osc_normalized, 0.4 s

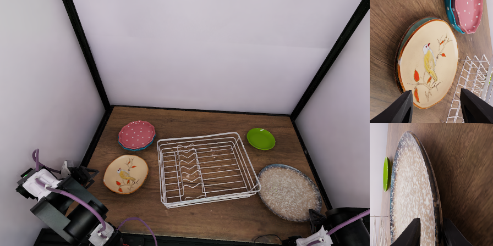R 157 -465 28, 89 0 -45, -44 -28 -86, 20. L 212 431 129, 65 -40 -65, 47 -47 75, 44. Camera -130 61 859, 67 2 -74, 6 -100 2

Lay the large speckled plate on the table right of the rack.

[-0.071, -0.036, 0.022, -0.004, -0.006, 0.006, 0.46, 0.000, 0.000, 0.000, 0.000, 0.000, 0.000, -0.03]
